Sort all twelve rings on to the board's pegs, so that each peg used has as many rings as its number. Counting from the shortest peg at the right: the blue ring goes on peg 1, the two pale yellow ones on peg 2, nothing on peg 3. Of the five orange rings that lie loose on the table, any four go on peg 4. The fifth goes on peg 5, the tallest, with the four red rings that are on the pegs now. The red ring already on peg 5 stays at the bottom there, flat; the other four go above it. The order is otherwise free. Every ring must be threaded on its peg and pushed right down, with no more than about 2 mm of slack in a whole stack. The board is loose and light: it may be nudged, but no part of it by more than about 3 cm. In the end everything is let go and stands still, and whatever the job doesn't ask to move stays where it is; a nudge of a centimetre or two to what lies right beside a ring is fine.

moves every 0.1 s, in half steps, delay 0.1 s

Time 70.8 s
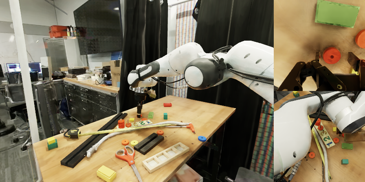C514 R502603475492600498491498400057e568516373

R492506512506500502460
R492504512506500502460
R492502512506500502462
R494504510504500502472
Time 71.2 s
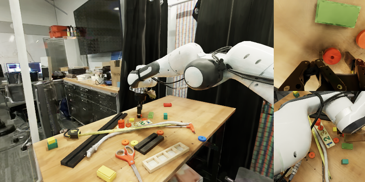C514 R502603475492600499491498400036e567516373

R494506508504502502481
R496504508504502502481
R496494506502500502481
R498486502
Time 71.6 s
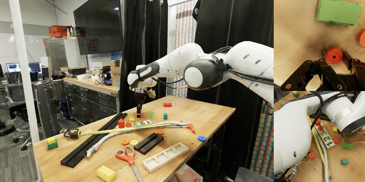C514 R502603476491600500491500400035e567516373

R500462500
R500438500
R502416498500494500490
R506402492498490498490
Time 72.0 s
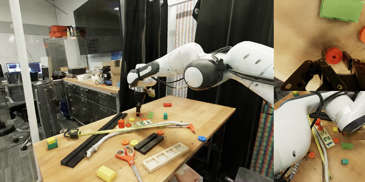C514 R500597477490599502491501400035e568515373

R509406476496484496490
R507418466496480496490
R502438440496476496490
R495452418496472494490
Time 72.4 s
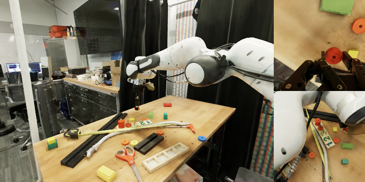C514 R498587476489599502496502400035e568511371

R489468396494470494490
R488476386496468494490
R492482390498470496490
R494486388498470496490
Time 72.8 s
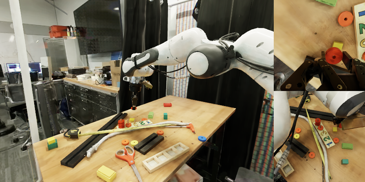C514 R491585462490600500509501400035e566502365

R496488386498468496490
R496488388498468498490
R505486416500476498490
R508488424500478498490
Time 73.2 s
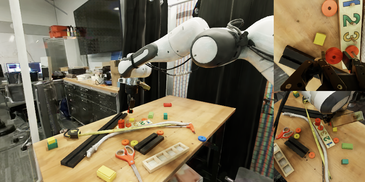C514 R487585451490600498519500402035e566496360

R512488432500480498490
R510490434500480498490
R508490438500480498490
R510490450502482498490
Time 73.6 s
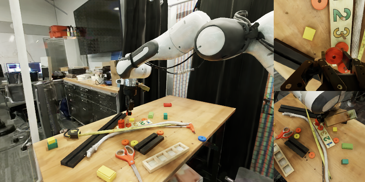C514 R486585445491600497524499403035e567492356

R511492458502484498490
R513496462502484498490
R513498464500486498490
R513498464500486498490
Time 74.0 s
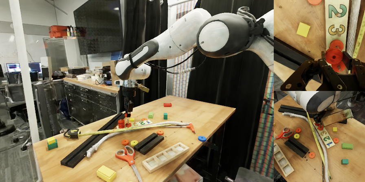C514 R485587441491600497527499404035e567491355

R511498464502486498490
R511496464502484498490
R511494468502486498490
R513490472502488498490
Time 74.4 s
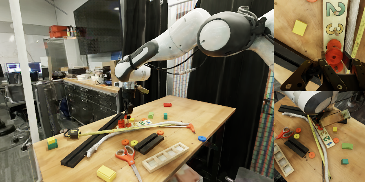C514 R485588439491600497529499404035e567490354

R515486478502490498490
R517484481502490498490
R517484481502490498490
R517486481500490498490
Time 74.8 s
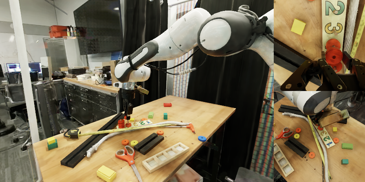C514 R485588439491600497530500405035e567489354

R515488480500492500490
R512492486
R508498492
R506502498
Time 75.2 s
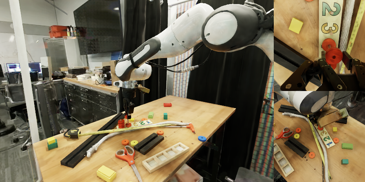C514 R486586436492600497534500406035e569487352

R502506502
R498506504
R496504504
R494502504
